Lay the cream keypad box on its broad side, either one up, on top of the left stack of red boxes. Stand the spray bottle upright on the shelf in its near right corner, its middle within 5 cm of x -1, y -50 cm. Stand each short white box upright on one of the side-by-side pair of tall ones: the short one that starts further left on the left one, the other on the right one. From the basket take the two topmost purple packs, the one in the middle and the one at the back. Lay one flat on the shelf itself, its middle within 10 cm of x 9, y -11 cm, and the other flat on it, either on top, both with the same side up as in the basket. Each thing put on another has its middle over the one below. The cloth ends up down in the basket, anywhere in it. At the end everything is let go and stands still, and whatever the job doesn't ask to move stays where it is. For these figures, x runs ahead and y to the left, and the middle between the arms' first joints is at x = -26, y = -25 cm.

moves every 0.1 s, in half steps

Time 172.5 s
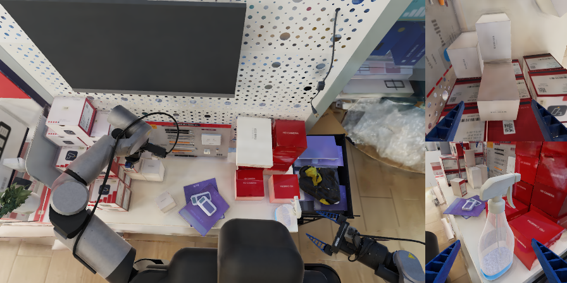C566 R593750278420529552554499584090e625691192 L424738341480598503485500401083e413656281

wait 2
L503502500e503502503
L510510498497502497500e502506504
L522522492495504496500e499514507
L531532487495504493500e498522509
L541540481493506492500e497528507
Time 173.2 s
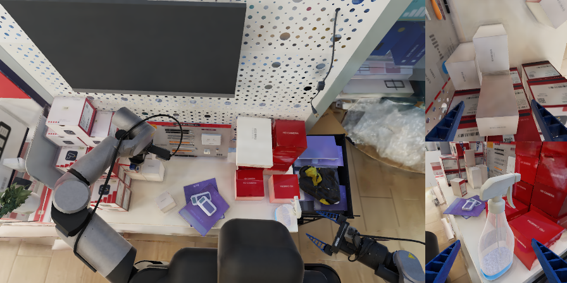C566 R593750278420529552554499584090e625691192 L429742339484599501482498402083e413659283

L549548478493506489500e497536510
L559556471490508487500e495542509
L564558465490508484500e494548508
L571560460489506481500e491554505
